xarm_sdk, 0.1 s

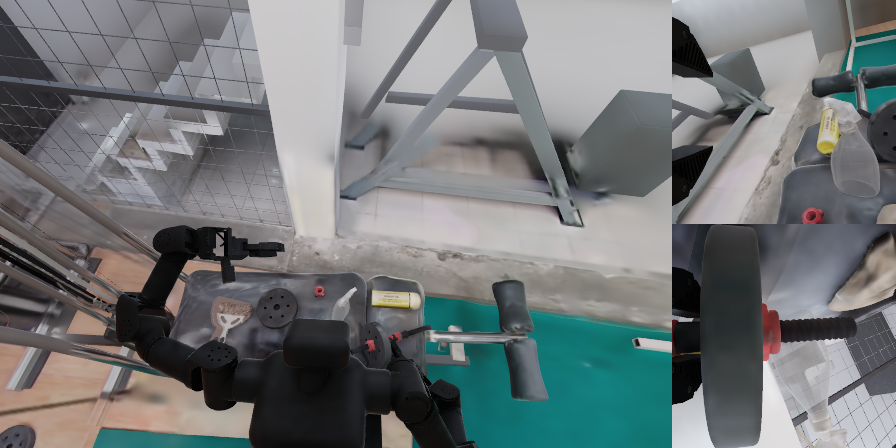R 233 -243 28, 77 62 -14, 34 -22 91, 33. L 432 168 392, 30 -81 -50, 13 55 -82, 62. Camera -102 -47 1400, 55 2 -84, 6 -100 2
right.set_servo_cartesian([233.2, -243.2, 27.8, 98.8, -22.3, 125.2])
right.set_gripper_position(264)
left.set_servo_cartesian([431.9, 167.5, 392.2, -121.0, 15.9, -169.0])
left.set_gripper_position(486)

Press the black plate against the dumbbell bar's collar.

right.set_servo_cartesian([233.2, -244.2, 28.5, 98.8, -22.3, 125.0])
right.set_gripper_position(394)
left.set_servo_cartesian([431.9, 167.5, 392.3, -121.0, 15.9, -169.0])
